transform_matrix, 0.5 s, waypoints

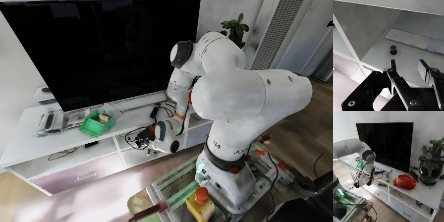R 482 145 74, 81 30 -50, 29 -95 -9, 44. Camera -129 297 898, 62 -38 -68, -52 -85 0
matrix: 0.507 0.291 0.812 0.482 0.073 -0.953 0.295 0.145 0.859 -0.090 -0.504 0.074; gripper: 0.044

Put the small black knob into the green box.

matrix: 0.469 0.224 0.854 0.515 0.007 -0.968 0.250 0.184 0.883 -0.112 -0.456 0.045
